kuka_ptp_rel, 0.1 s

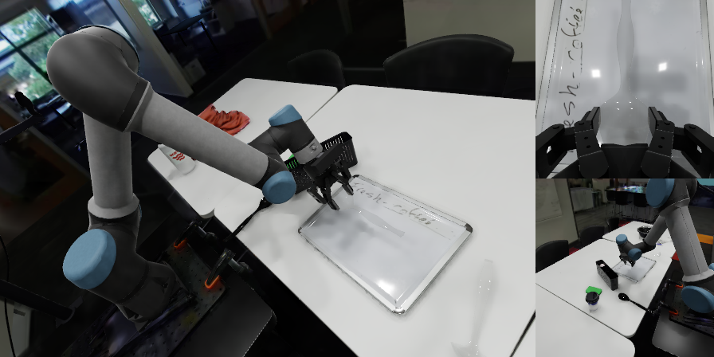R joints -207 -51 114 -163 -113 65, 534 -233 79, -4 -41 -91, -100 8 1, 53. Camera 196 -630 677, 31 72 -62, 66 -63 -40

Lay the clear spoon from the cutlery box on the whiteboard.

PTP_REL {A1 0.12, A2 -0.04, A3 -0.04, A4 0.19, A5 -0.10, A6 0.08}
GRIP(13.2)
